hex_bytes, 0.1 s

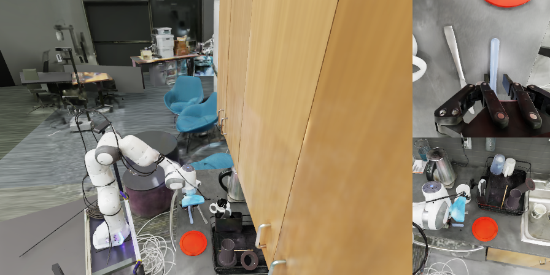R -103 1156 1037, 1 100 0, -97 1 -22, 32. Camera 1205, 0 51 86, 100 0 0

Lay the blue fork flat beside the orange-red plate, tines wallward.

7ED7FC81A7FD7FC7F7A47
